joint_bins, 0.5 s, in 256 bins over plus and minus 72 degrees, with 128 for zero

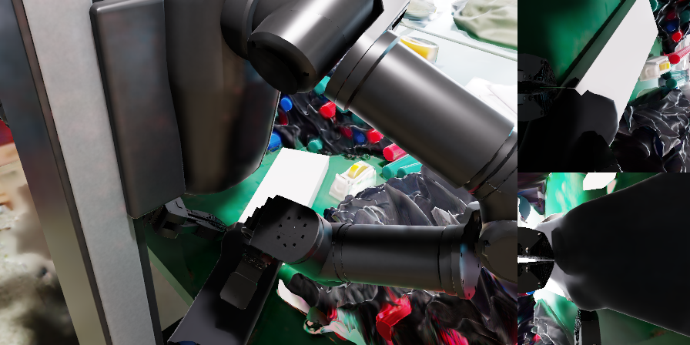R joints -33 -61 122 -134 127 19 50, 124 -40 59, 49 55 -68, -41 83 37, 0. L joints 34 47 -61 -116 11 -10 46, 102 56 20, 75 -35 -55, -41 -91 3, 2. Camera -402 -561 716, 57 59 -57, 72 -70 0

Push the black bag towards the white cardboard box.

133 124 132 128 137 132 128 0 128 128 128 128 128 128 128 0
